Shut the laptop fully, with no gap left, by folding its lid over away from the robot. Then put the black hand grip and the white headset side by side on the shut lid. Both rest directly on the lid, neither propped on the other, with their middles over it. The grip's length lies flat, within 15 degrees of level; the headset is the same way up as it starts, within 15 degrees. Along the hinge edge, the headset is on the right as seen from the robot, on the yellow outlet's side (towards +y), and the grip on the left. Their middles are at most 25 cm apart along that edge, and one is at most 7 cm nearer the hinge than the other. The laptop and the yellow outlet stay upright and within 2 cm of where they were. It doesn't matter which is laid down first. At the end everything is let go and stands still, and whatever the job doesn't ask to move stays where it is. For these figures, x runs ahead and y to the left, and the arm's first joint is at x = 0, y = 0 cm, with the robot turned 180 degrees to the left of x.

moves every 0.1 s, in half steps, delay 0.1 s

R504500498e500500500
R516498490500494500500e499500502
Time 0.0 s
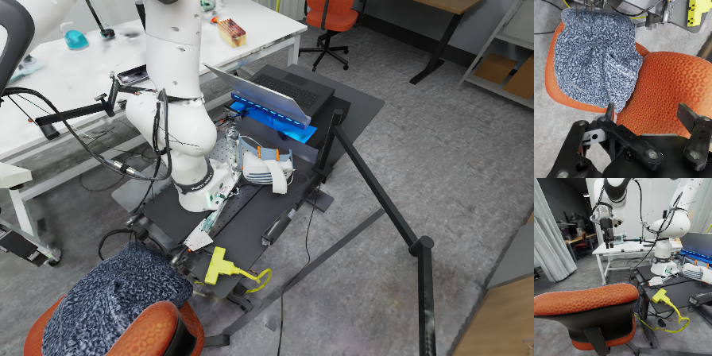C553 R379630297520597483590476465088e443525390

R535498478500488500500e497500503
R560496465500480500500e496502507
R588494454500474500500e496502510
R614490448503466500500e497502513
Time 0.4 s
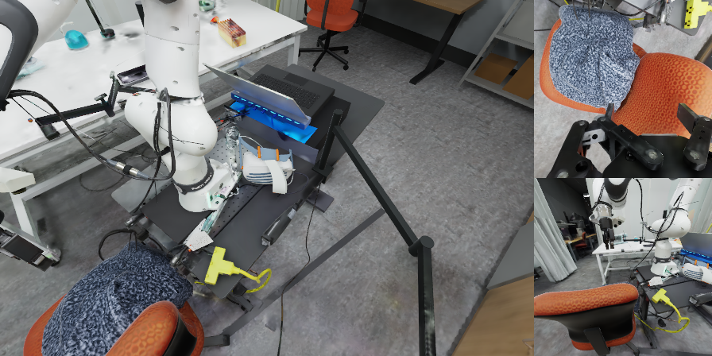C553 R386630293521597485593476472088e442525390

R638488448503460500500e494504519
R663484451503456500500e493504523
R683480458503452500500e491506529
R701480471503448500500e487508533
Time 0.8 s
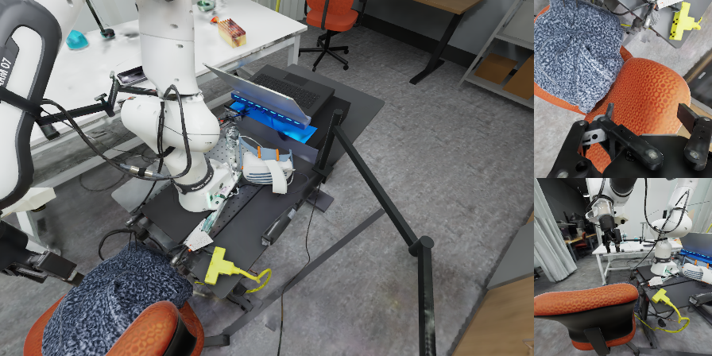C553 R404630284523597491597477491088e441525391

R717478488503442500500e481508537
R730480510502438501500e477510538
R739480534502434501500e471510539
R742480560502432501500e464512538
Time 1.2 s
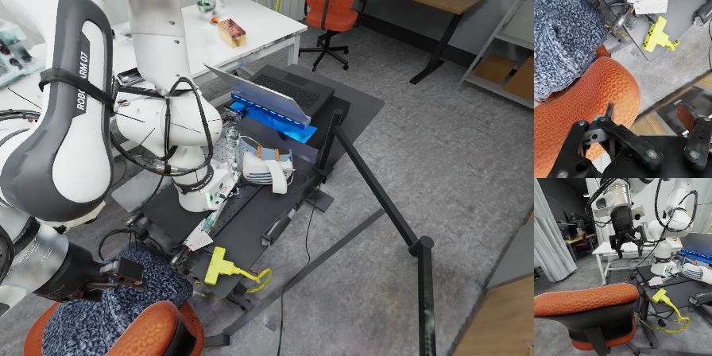C553 R437628281522597501595478523088e437525393

R740480587502430501500e457512537
R733482616503428503500e450514533
R721482643502424504500e444514528
R705484669502422504500e438516523
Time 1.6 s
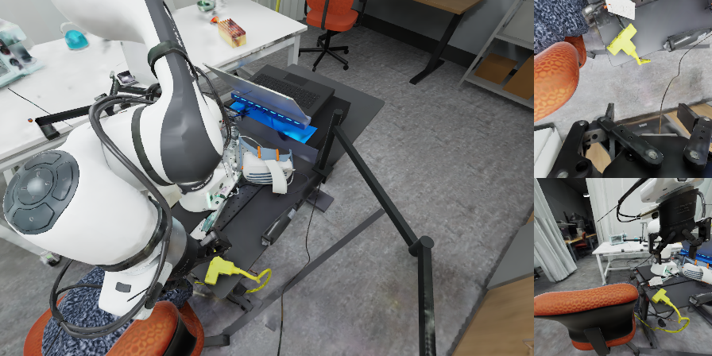C553 R480627295516598512576480562088e430527396

R683484692500422506500e430516516
R656486711499422507500e425518509
R626488727498422506500e422520501
R597490736498422506500e419520493
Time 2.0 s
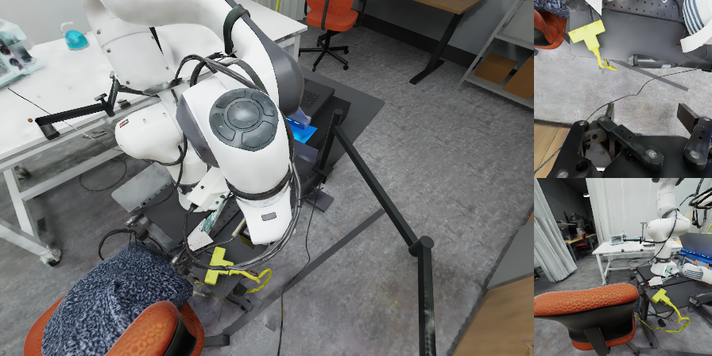C553 R508625325505599516543483589088e421528395

R566492741496422507500e418522484
R534494740495424506500e419522474
R506494736493426508500e420522464
R480496727492426506500e423522454
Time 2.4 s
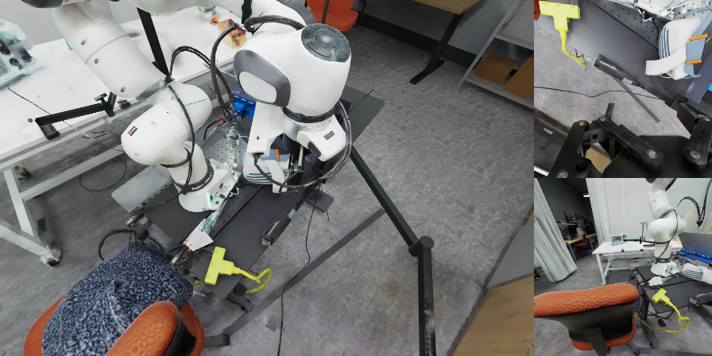C553 R517625362494599513502487599088e411530390

R455496713492428503500e427524447
R437498697492432503500e432524441
R420500677492436503500e439524436
R407500658490438502500e446524434
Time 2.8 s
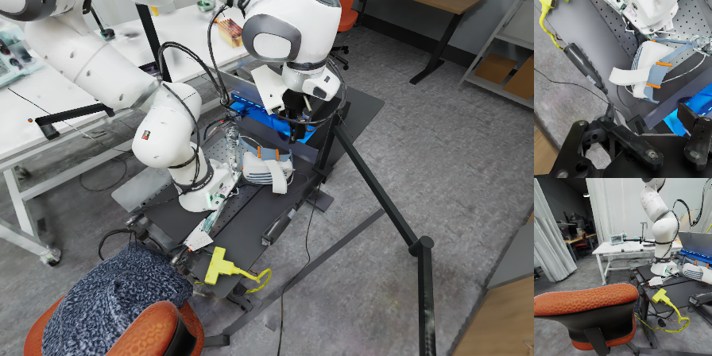C553 R511625394487599504464492593088e403532381

R400500638492442501500e453524432
R396502619492446501500e460522430
R396502600493450499500e467522431
R398502583493454499500e473522434
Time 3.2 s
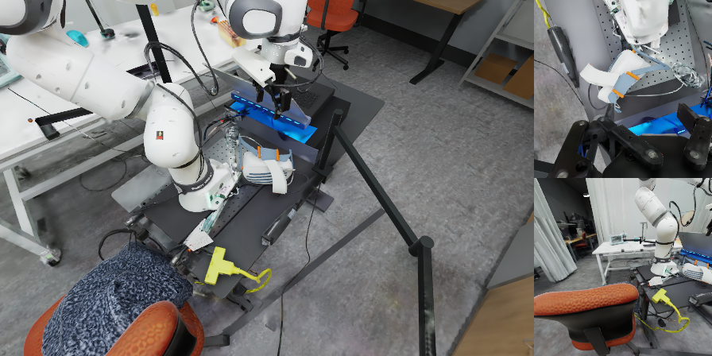C553 R498626412486599495439496579088e399534372

R404502567493460499500e478520441
R413500554494466500500e481518446
R423500542496472499500e486518453
R435500531496478499500e487516460
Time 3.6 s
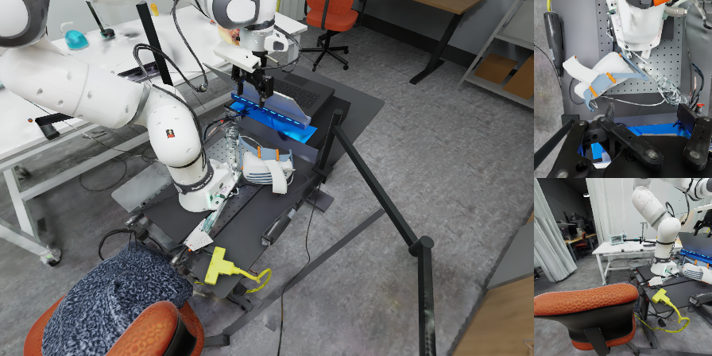C553 R484627424489599487421499561088e397536363

R448500521498484499500e488514468
R463500512498492499500e487512478
R475500505e488510487
R483498501
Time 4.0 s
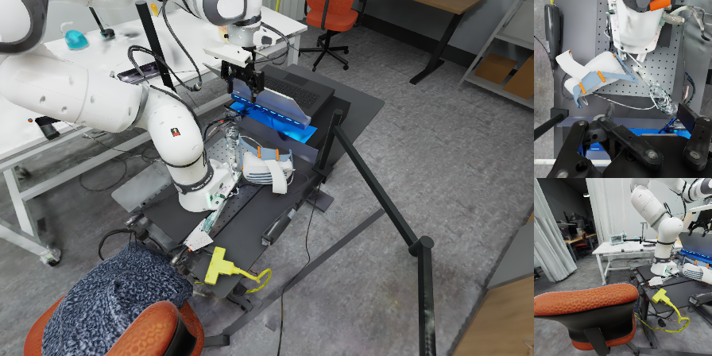C553 R479627427491598485416501554088e397537359

R487498499
R489498501
R489498501
R489498501
R492498501
R494498500
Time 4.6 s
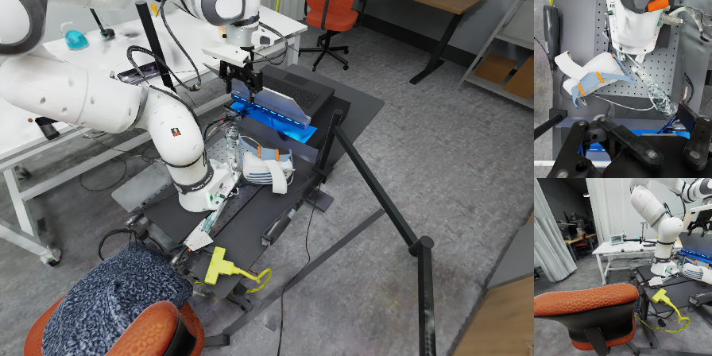C553 R477627427491598485416501555088e396537358

hold
hold
hold
hold
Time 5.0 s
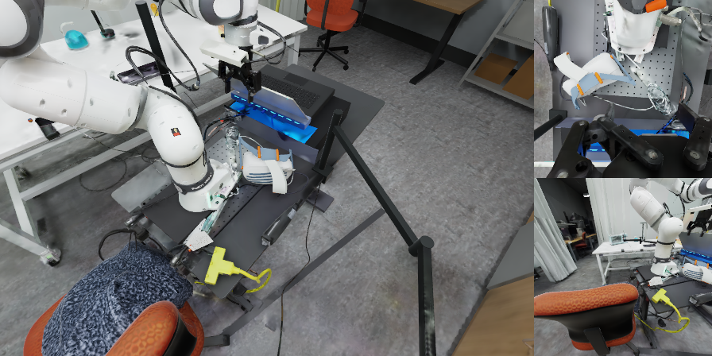C553 R477627427491598485417501555088e395538358

hold
hold
R514504517502500501460
R529510533502500501460
R546510556502500501460e538464578
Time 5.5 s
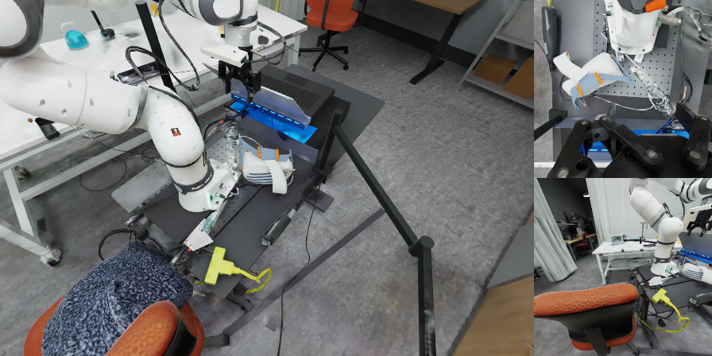C553 R477627428491599485417501555075e396537360

R562510575502498501460e553454600
R573488593503498500466
R579468604506496500475
R583448618511494499485
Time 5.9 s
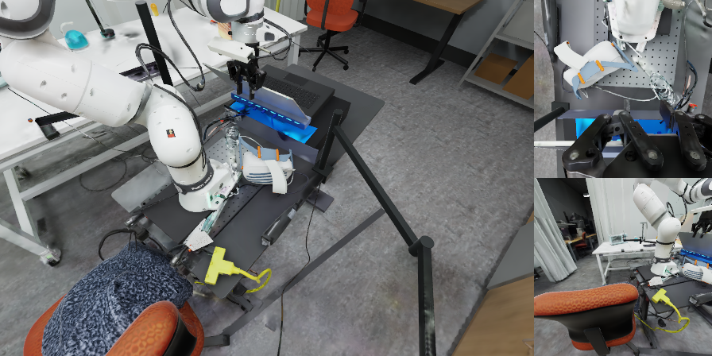C553 R484627437494599486418503557038e400534369

R585440625513494498494
R598442637517496493500e604458567
R605448647516496490500e616458567
R611462656518498489500
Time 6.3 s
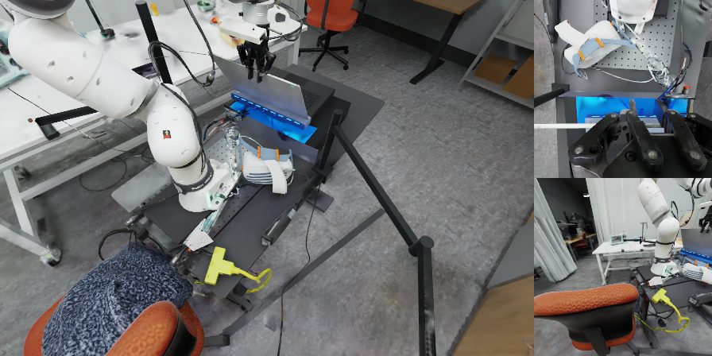C553 R492618450495599491417501556032e409529377

R614474661518498489500
R614490661515498492500
R614500658515500495500
R614516658514500496500
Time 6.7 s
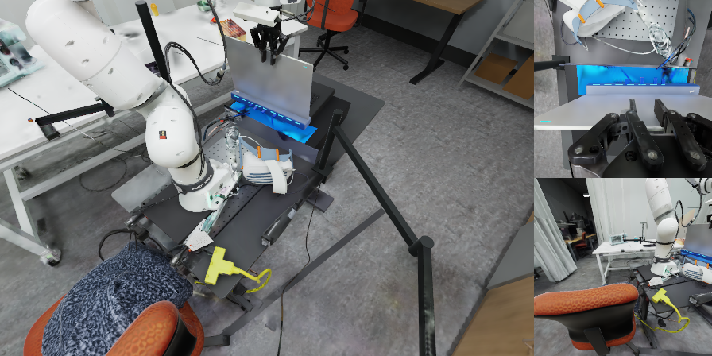C553 R504614468500600497417502555032e424526384

R614528655513500498500
R611542653513500498500
R608556653513500498500
R603572646514500499500
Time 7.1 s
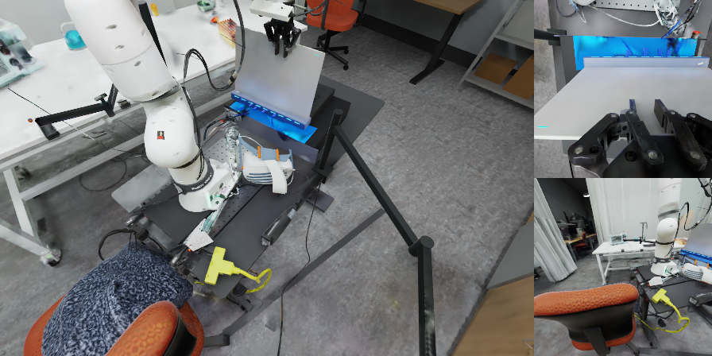C553 R516618485503600499417503555032e446526390

R597586641514500499500
R590602631514500499500
R582614625513498498500
R573630611510498498500
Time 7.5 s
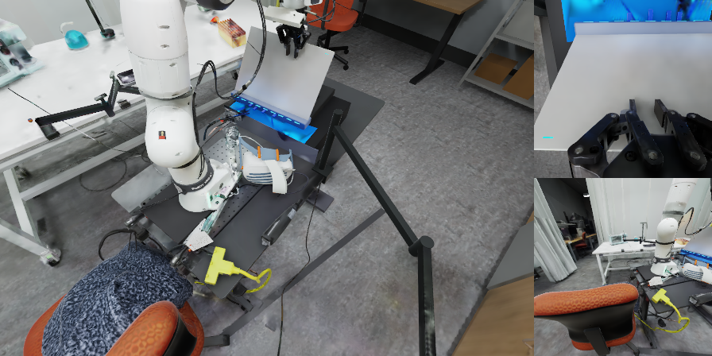C553 R526627499504600503417502556032e465530395

R566640600510498498500
R557648587508498497500
R550654576507498495500
R541648562505498494500e587592552
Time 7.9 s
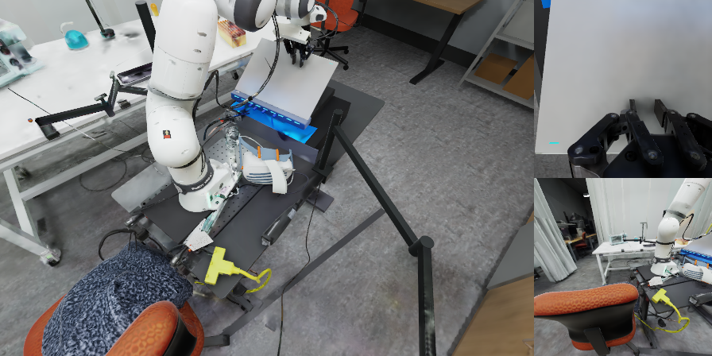C553 R533644510504600508417499556032e481540402

R536642553507498492500e577588546
R528618541505498494500
R521596531504498495500
R516574524
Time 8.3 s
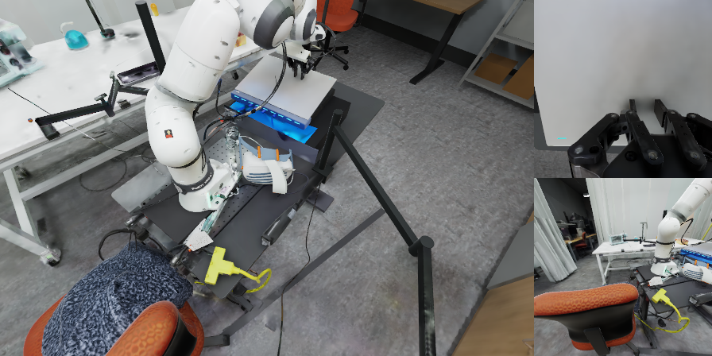C553 R537661515506599510417499556032e490549407

R514560520502498494500
R511546518501496493500e525534514
R511536515500496494500e521530510
R508530515
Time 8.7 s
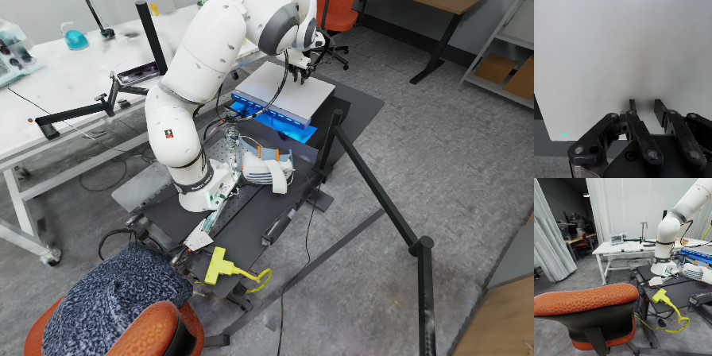C553 R537667516506599511417499556032e493553409

R508526512
R508526509
R506526508
R505524507
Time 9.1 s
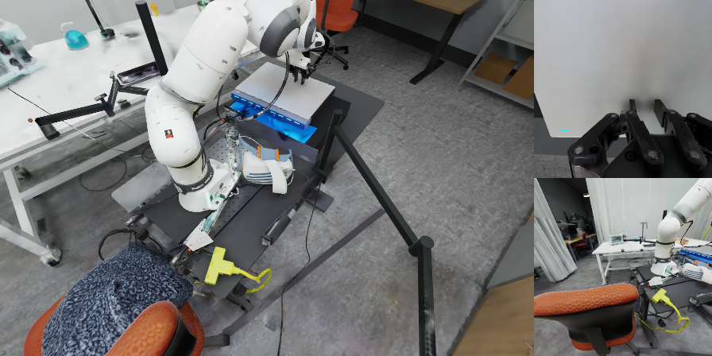C553 R538668517507599511417500556032e494554409

R503518505
R500516503
R499516502
R498516499
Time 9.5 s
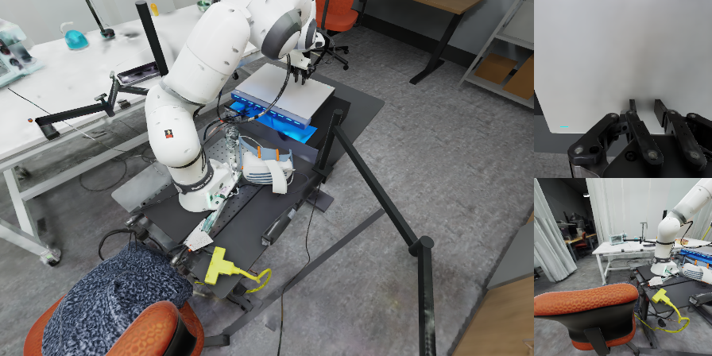C553 R539668518508599511417500555032e494555409

R497516497
R497516497
R497516497
R492494485493506499500
R488470471487510497500
R478428443473518495500
R469386417461526490500
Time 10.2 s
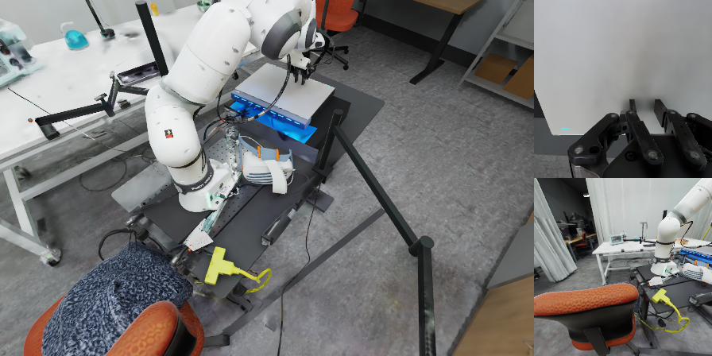C553 R538668516507599507419502559032e493553409

R455366384451532483500
R438364358445538481500e405406472
R421396335444540483500e409414468
R413432317444542483500
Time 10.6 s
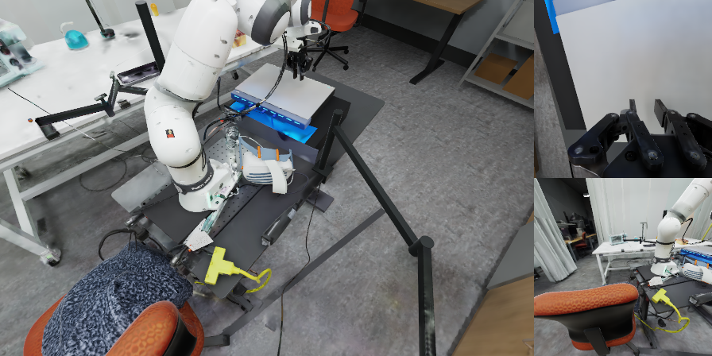C553 R532651500513597479431524569032e485546408

R413462305444542483500
R413476299445540484500
R410476302445540484500
R407472302446542482500e443456468
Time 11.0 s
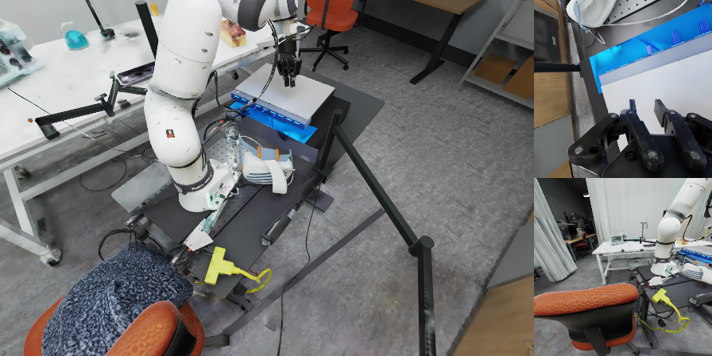C553 R522649478513587453446546571032e479540406

R406470304446542482500e448460468
R405470305448542484500
R413488305451540486500
R420504305452540488500
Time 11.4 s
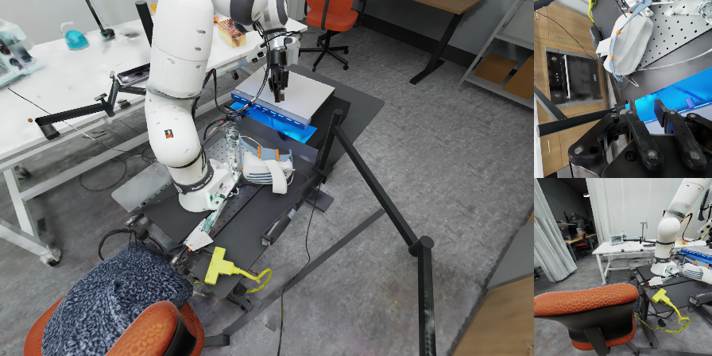C553 R510648448507567426467571562032e475537403

R437530314460536489500
R451548325465532491500
R463546356474526493500
R474540390481520497500
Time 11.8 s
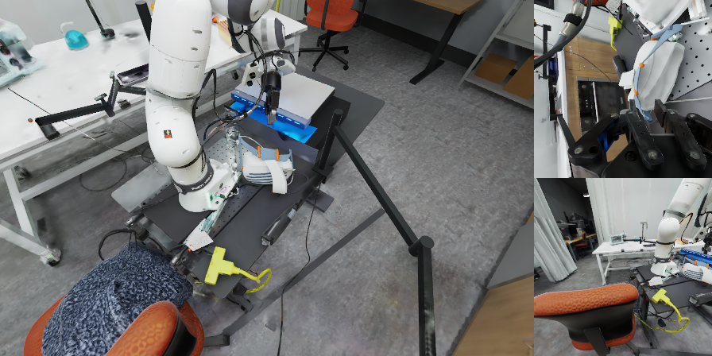C553 R503655424499551414479584550032e476537402

R483524435491512498500e512500486
R489510464497508497500e503498487
R492500482
R492496488
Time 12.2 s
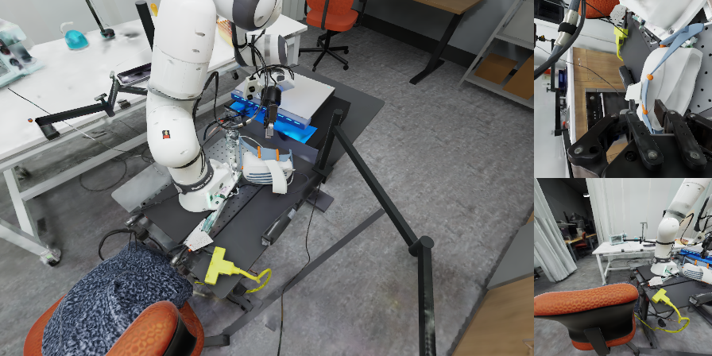C553 R502658417495547412482586547032e479538401

R491494489
R491494489
R494494489
R495494490
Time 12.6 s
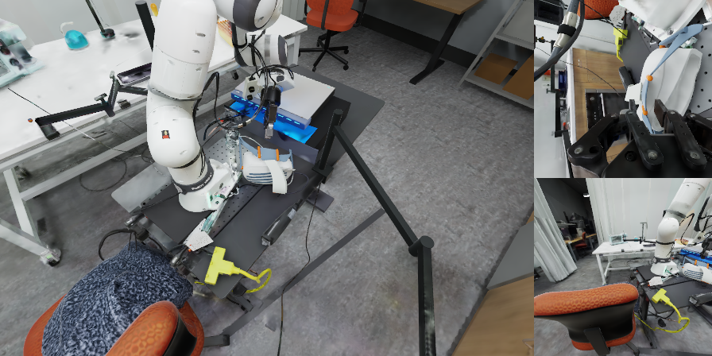C553 R502658417495547412483586547032e479538401

R497494492
R497494495
R496494499
R494496500
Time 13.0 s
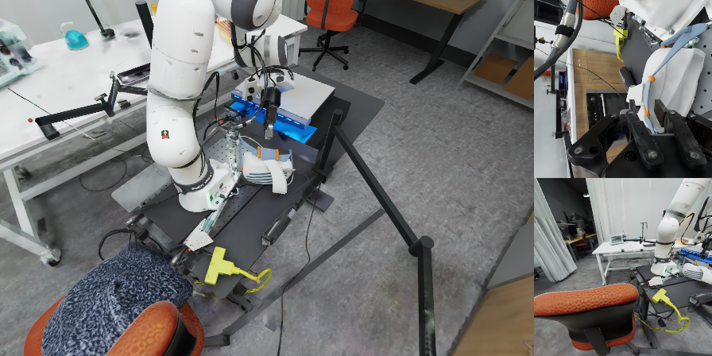C553 R502658416495547412484586548032e478538400

R496498502
R496500502
R496500502
hold
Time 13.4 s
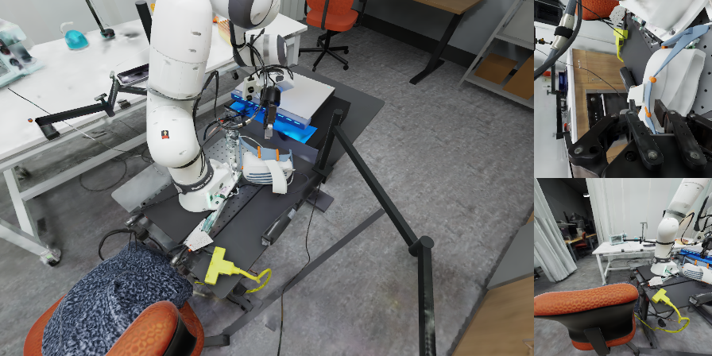C553 R501658416495548412484586548032e478537400

hold
hold
hold
R501520496
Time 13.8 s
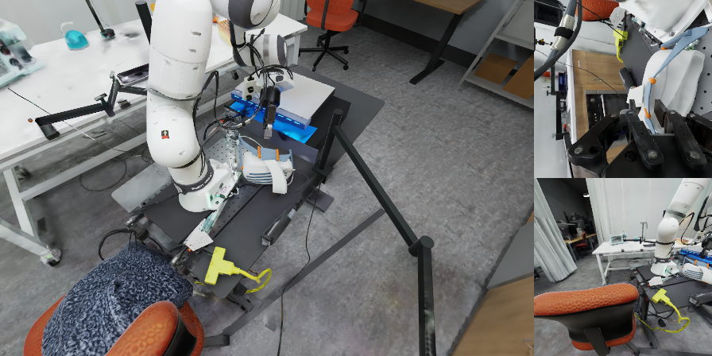C553 R501658416494548412484586548032e478537400

R501538490
R501548474
R502552462
R505548451
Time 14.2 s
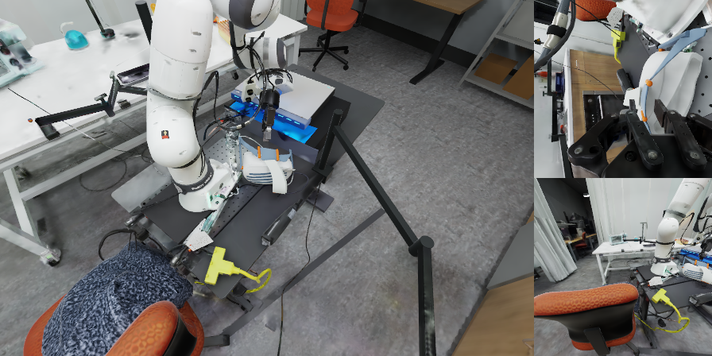C553 R499661413493549413483585549032e478537399

R509542447
R511534448
R511528451497498495500
R513520467497496495500
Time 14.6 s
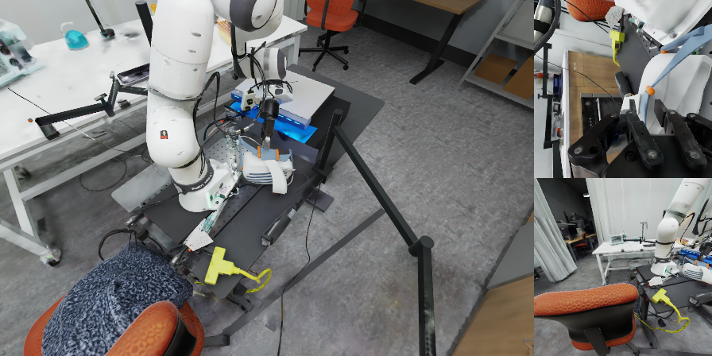C553 R499666406492548413481585549032e480538398

R513514479498496493500
R515508489498496493500
R515506495498496493500
R515506495499496492468
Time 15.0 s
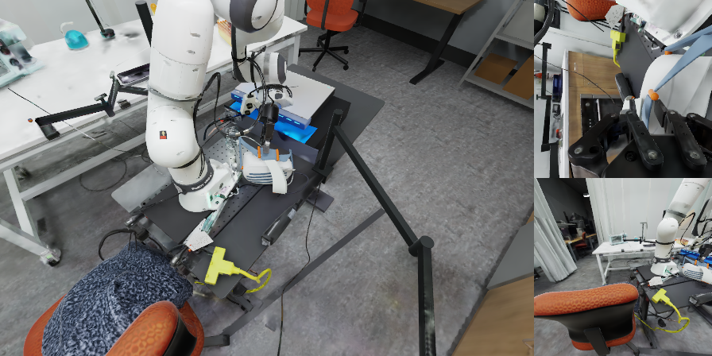C553 R498667404492548413481585548032e480538398

R515506495499496492468
R512506495500498494471
R507504495498500496481
R504502498498500499490
